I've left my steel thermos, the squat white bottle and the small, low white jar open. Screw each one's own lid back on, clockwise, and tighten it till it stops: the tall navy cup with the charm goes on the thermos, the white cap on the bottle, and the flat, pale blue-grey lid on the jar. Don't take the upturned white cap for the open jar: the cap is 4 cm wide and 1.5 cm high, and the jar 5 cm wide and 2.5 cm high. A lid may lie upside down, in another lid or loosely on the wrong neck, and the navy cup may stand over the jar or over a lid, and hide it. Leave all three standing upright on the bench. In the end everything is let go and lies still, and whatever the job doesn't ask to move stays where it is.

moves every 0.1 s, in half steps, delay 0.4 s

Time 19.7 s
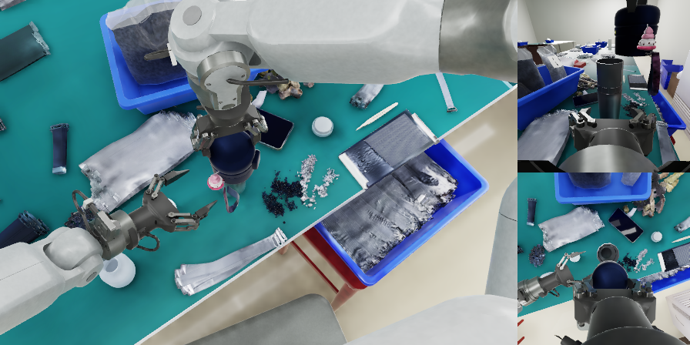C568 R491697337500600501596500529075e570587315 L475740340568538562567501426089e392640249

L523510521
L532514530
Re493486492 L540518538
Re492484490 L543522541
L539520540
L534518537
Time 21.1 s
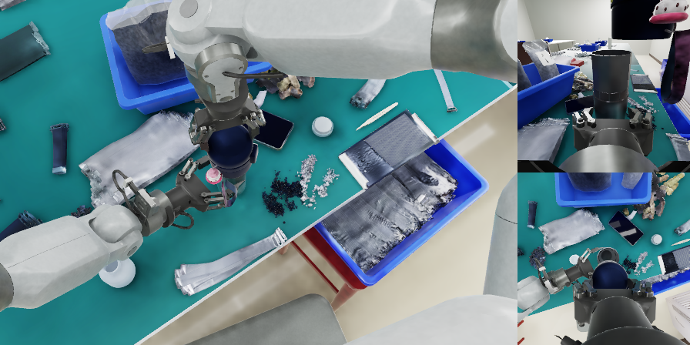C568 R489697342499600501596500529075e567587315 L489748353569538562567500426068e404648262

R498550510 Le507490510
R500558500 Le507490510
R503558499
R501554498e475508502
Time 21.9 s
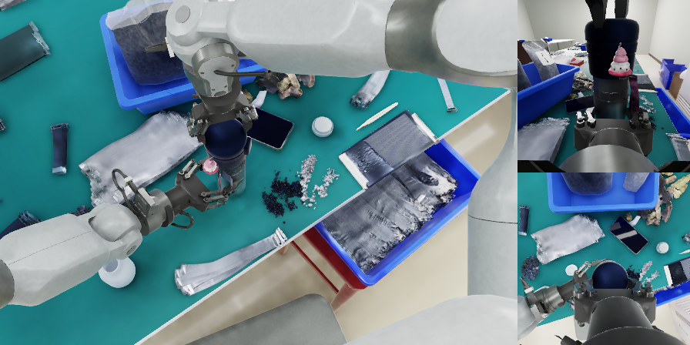C568 R487711350499600501596500529075e560594319 L489748353569539562567500426068e405646263

R502516501
R503514499
R503514499
R503514497
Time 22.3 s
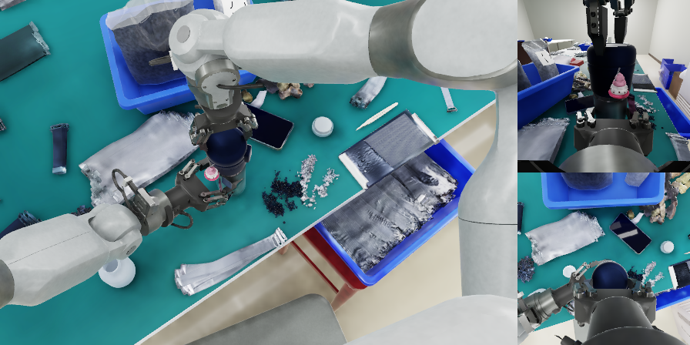C568 R487719350499600502596500529075e556594319 L489748353569539562567500426068e405646263

R503514497
R504514495
R504514495
R504514495
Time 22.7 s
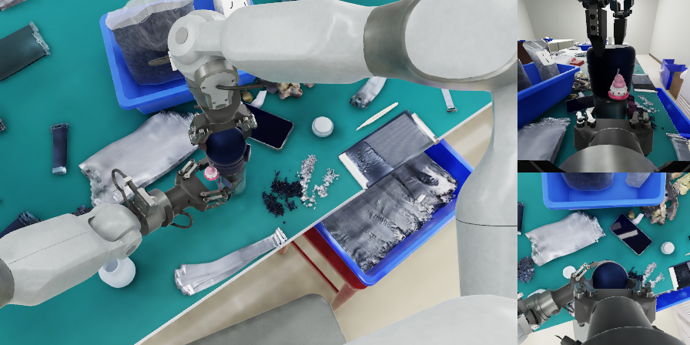C568 R486719350499600502596500529075e555594318 L489748353569539562567500426068e405646264

R504514495
R504514495
R504514495
R504514495
R504514495
R504514495
R504514495
R504510495498518499504
R504508495498534499500
R504508495498550499500
R503508497498560499500
R503508497498562499500e491494496
R503508497500562500500e495496498
R503508497500552500500
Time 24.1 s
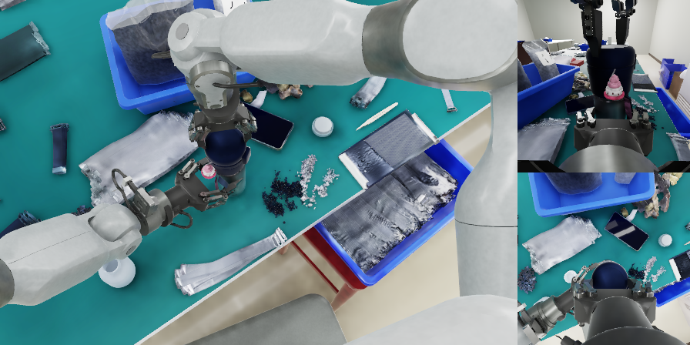C568 R486719350500600502600500506075e554593318 L489748353569539562567500425068e405646264

R503508497500540500500
R503508497500520500500
R503504497
R503504497
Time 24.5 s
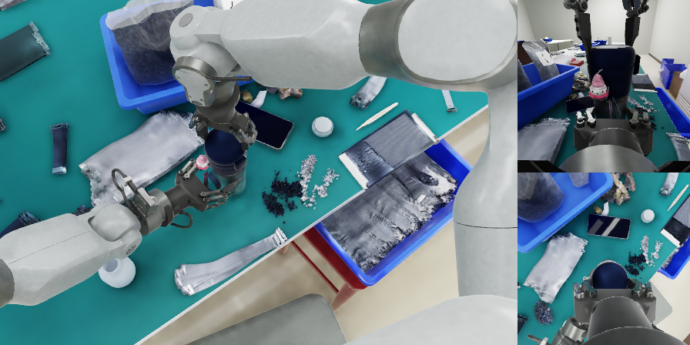C568 R486719350500600502593500462075e554593318 L489748353569539562567500425068e405646264

R503504497
R503504497
R503504497
R502504496
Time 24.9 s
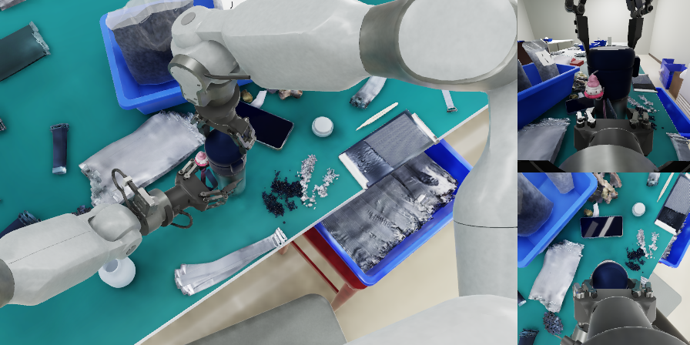C568 R486719350500600502589501454075e554593318 L489748353569539562567500425068e405646264

R502504496
R502504496
R502502496
R502502496
R502502496e505508504
R502502496e505508504
R502502496
R501502498
hold
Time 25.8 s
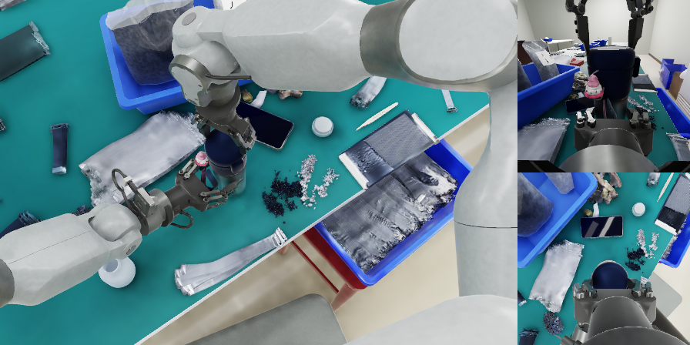C568 R486719350500600502589501454075e554593318 L489748353569539562567500426068e405646264

R501504498498518499500
R501506498498534499500
R501504498500548500500
R500500500500560500500
R500500500499562502500
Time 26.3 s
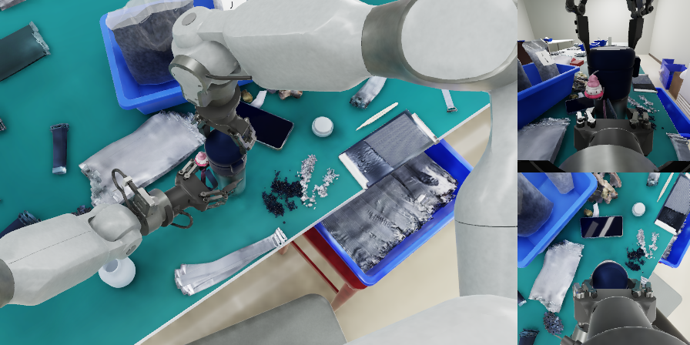C568 R486719350500600502588501452075e554594318 L489748353569539562567500426068e405646264

R500500500499562502500e516514507
R500500500500552500500
R498500499500540500500
R498500499500522500500
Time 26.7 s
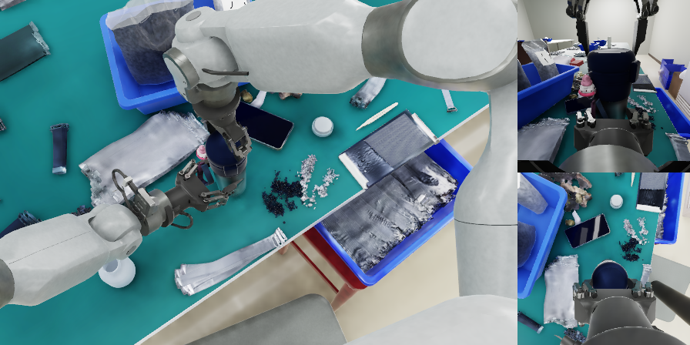C568 R486720350501600501563500422075e555595319 L489748353569538561567500425068e405646264

Re495492496
Re494490495
hold
hold
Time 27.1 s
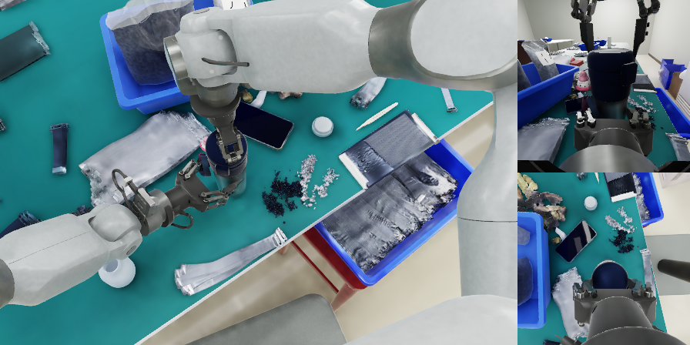C568 R485720351501600501532501405075e557597320 L489748353569538561567500425068e405646264

hold
hold
R500498500500500500514
R500498500500500500513
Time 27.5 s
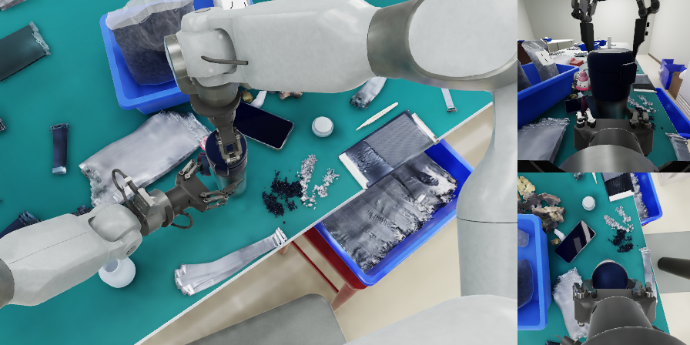C568 R485720351501600501532500405075e557596320 L489748353569538561567500425068e405646264

R499498502500500500512
R499496508502500501505e492488494
R499496508e492488494
R500494509
R498496504
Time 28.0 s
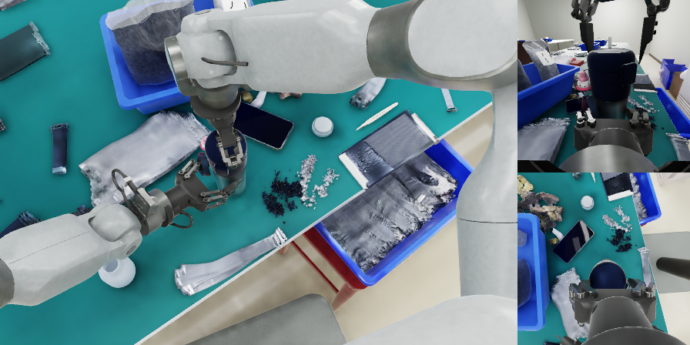C568 R485721350501600500532500405086e556596320 L489748353569539562567500426068e405646264

R498496504
R501498503500476500500
R499498502500450500500
R502498501501426498500
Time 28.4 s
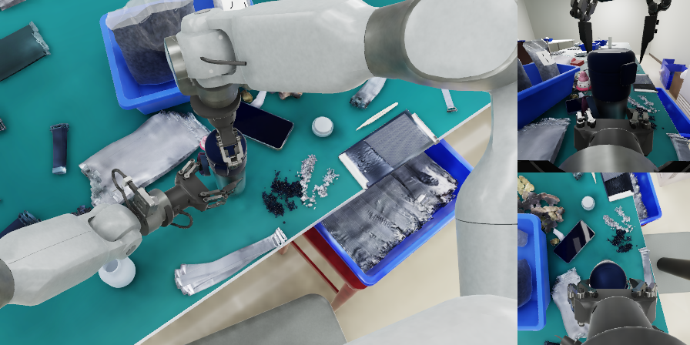C568 R485721350501600500532500405089e555595319 L489748353569539562567500426068e405646264

R502496501501408498500
R504496502501404498500
R504496502501406498500
R504498500501406498500
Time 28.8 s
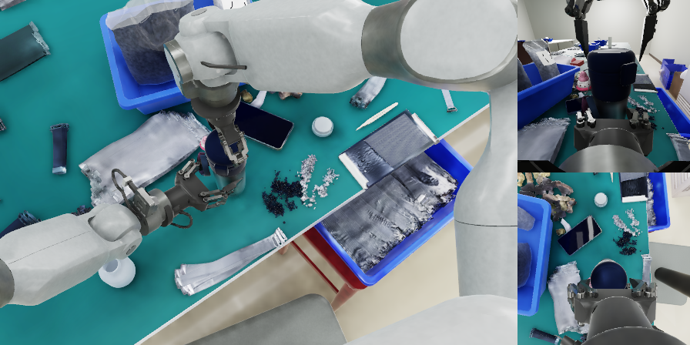C568 R485720350500600501563501422089e554594318 L489748353569539562567500426068e405646264

R501498498500406500500e504500502
R501498498498422499500e504502502
R499500497498440499500
R501502498500468500494
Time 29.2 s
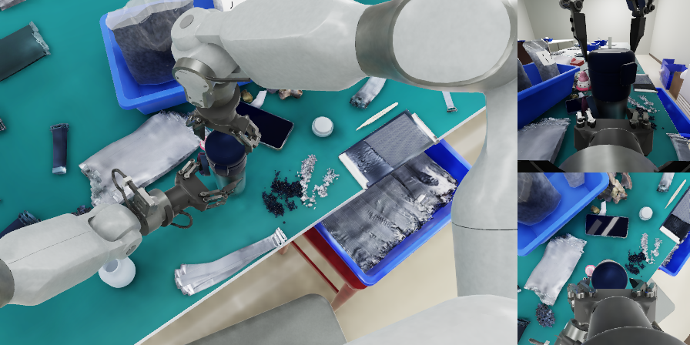C568 R486719350500600502599500484089e552592317 L489748353569539562567500426068e405646264

R500502496499492502494
R502502496497500501488
R502500496498500499488
R501502498498500499488
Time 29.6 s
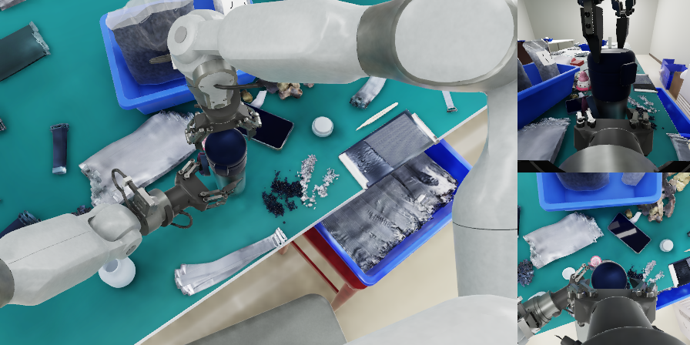C568 R487719350500600502596500527088e553592317 L489748353569539562567500426068e405646264

R501502498500500500488
R501502498500500500488
R501502498500500500494
R501502498498500499494
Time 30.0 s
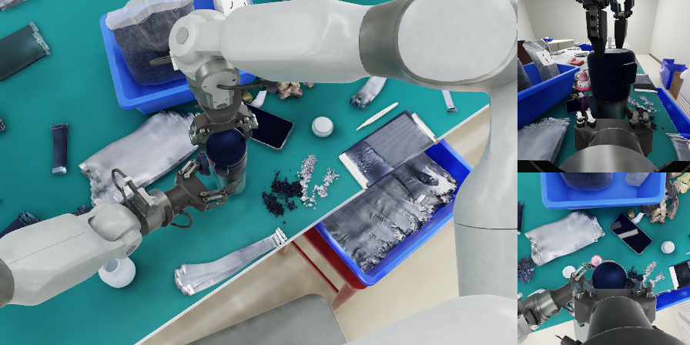C568 R486719350499600501596500529074e553592317 L489748353569539562567500426068e405646264

R501504498498500499494
R501506498500500500504
R501506498500516500500
R501504498500532500500
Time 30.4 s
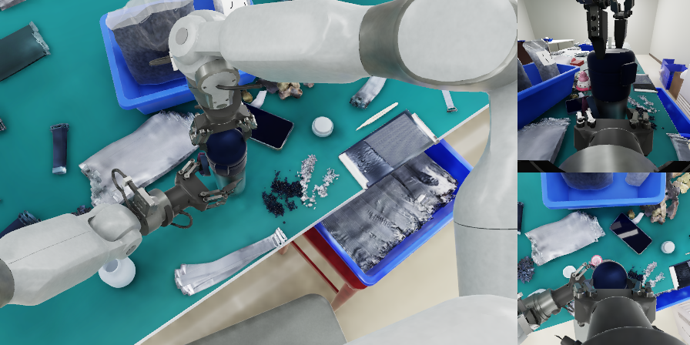C568 R486719350499600501596500529074e553592317 L489748353569539562567500426068e405646264

R503504499500546500500
R503504499499556497500
R503504499498560499500
R503504499500560500500
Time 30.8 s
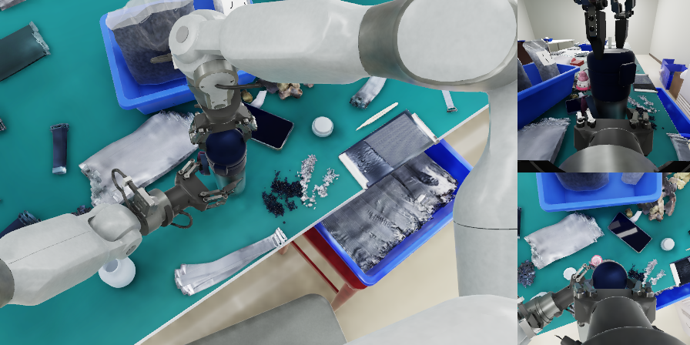C568 R486719350499600501599501517074e553592317 L489748353569539562567500426068e405646264

R503502499500560500500
R503502497498558499500
R503502497498558499500
R503502499498560499500e515518511
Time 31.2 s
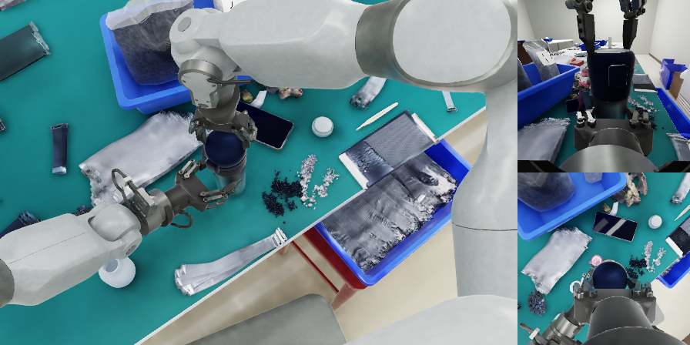C568 R486719350499600502596501473074e552592317 L489748353569539562567500426068e405646264

R503502499498560499500e518520513
R501502498497562501500
R501502498499560502500
R498502499499560502500
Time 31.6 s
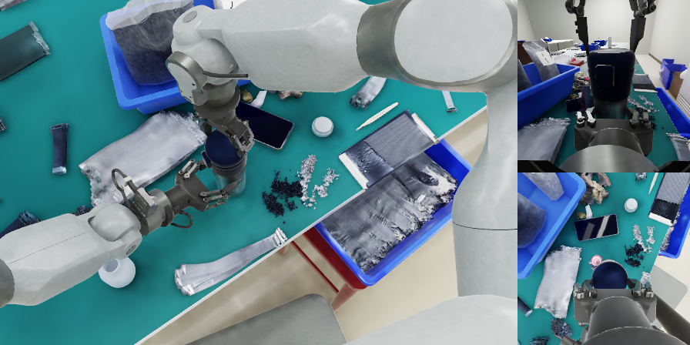C568 R485719350501600502575501434074e553593318 L489748353569538562567500425068e405646264

R498500499499560502500
R499500497499560502500e489484491 L498504499500500500460
R500500500499552502500e460456473 L498504499500500500460
R505500502502538496500 L497504501499498502460
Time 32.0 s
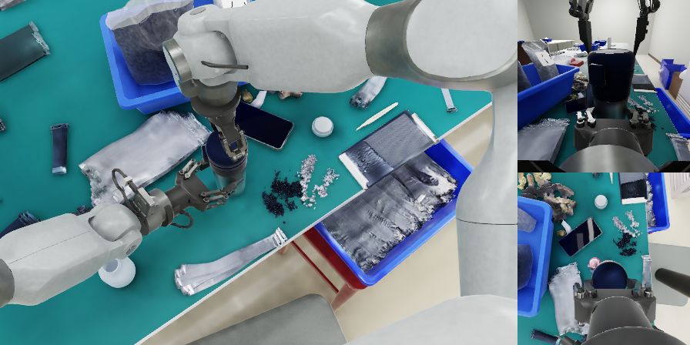C568 R485720351501600501543501410074e556595319 L489747353569538562567500425067e405646264

R507500503502518496500 L496504500499498502460
R505500504 L495504502499498502460
R503500503e492494494 L495504502
R503498503e492494494 L495502502
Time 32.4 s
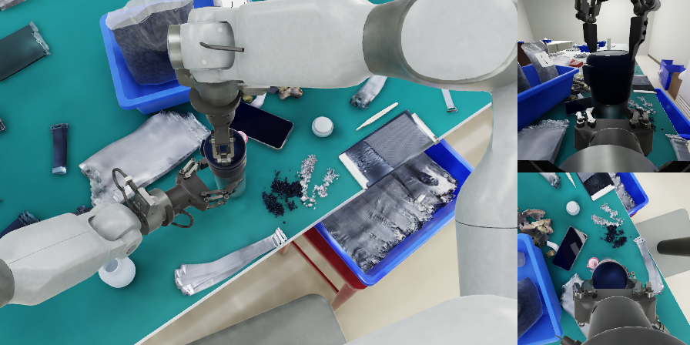C568 R485720350500600500501500400075e553592317 L490747353569538562566500425069e405646264

R503498503 L495502502
R503500503 L495502502
R503500503 L495502502
R503498503 L495502502
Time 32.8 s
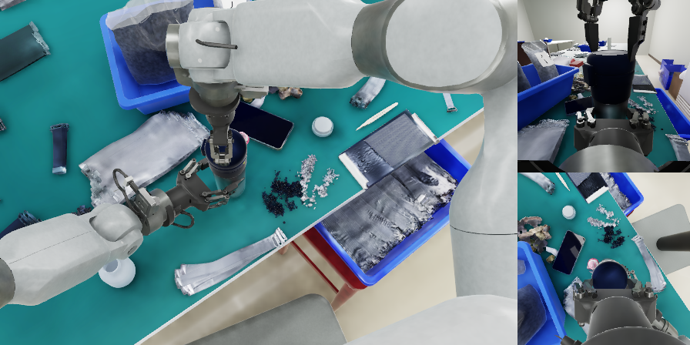C568 R485720350501600500500500400075e550590315 L490747353569538562567500425069e405646264

R503498503 L495502502
L495502502
L496502500
L496502500
L495502502
R501500503500500500515 L495502502500500500522
R501498503500500500515 L496502500500500500522
R495498498499500502512e476484485 L498502499500500500519
R490498493e469480482 L510498493501504498506
R497488497 L506494487
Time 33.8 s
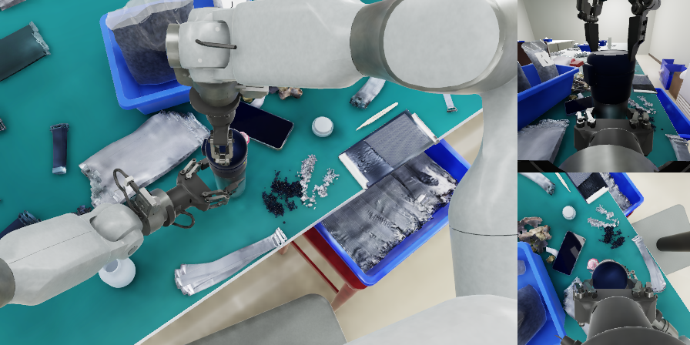C568 R486720351502600501499501400077e549589315 L489747353568538562567500426070e405646264

R495478496 L495492482
R501464503495506506494 L477484472500500500469
R504456506491512509494e509468480 L466476463500500500469
R517462521484526521488e538480493 L451472447496504505479
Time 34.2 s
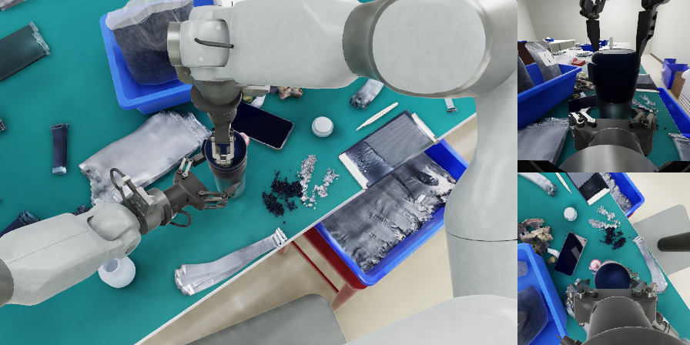C568 R486719351502600501499501400089e548586313 L488747353568538562567501426089e404645263

R527472532478536529488 L437470441492506512494
R547494546466558542488 L428468432484510526500
R553510553457576551488 L425472422477512536500
R565526551456586548488e615554522 L419468422474516543500e477388448
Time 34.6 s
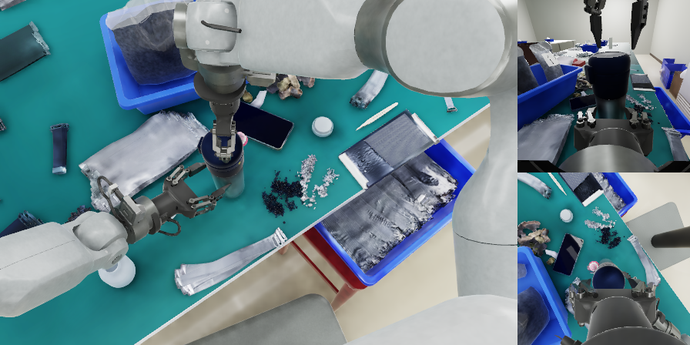C568 R486713351496600495493495400083e552585312 L482745347568540562567501426062e400640259

R560530547459588543488e598544507 L414474413467518549500e493392453
R557536539459588532492 L412468418468518551500
R551540532456590530500 L412468418468518551500
R547544521454590530500 L409474415467518553500
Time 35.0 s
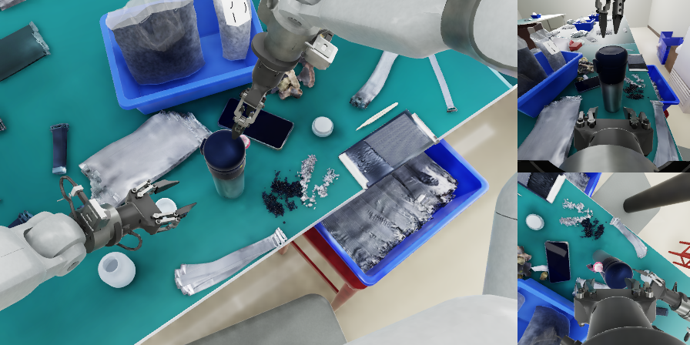C568 R495711360455587479454458422065e575592316 L462741330558566548560505420059e394619249

R546548519454590525500 L406476416467518553500
R544552514449588525500 L419478426470518546500e542440508
R543554511448586527500 L429482435475516541500e540456514
R547562508447586529500 L453488453481510527500
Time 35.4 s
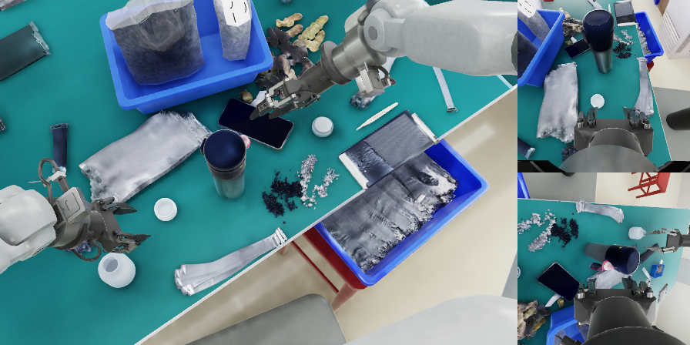C568 R504718367427568493434428478057e594602316 L441736313530593522548505413059e398599245

R546562505448586532500 L471490467487506518500
R547564504449584534500e564578474 L483496484493504510500
R547562504450582539500e557584475 L499500493
R554564507452586542500 L502500496e517490510
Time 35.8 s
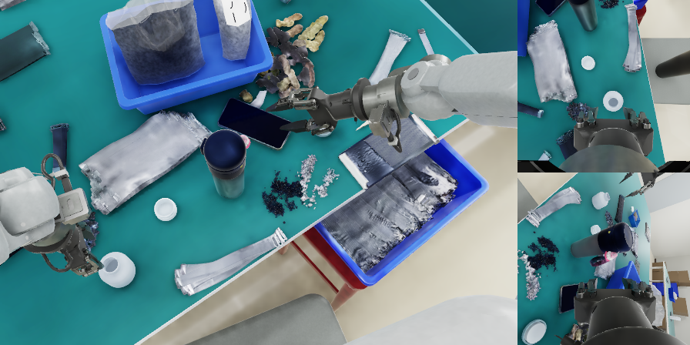C568 R511726370417553519459420543057e608612313 L426732300503600503538501408059e406588247

R556568503454586538500 Le519488511
R553572495455584537500
R551568494455584537500
R548570491455582532500e479560512 L503502497
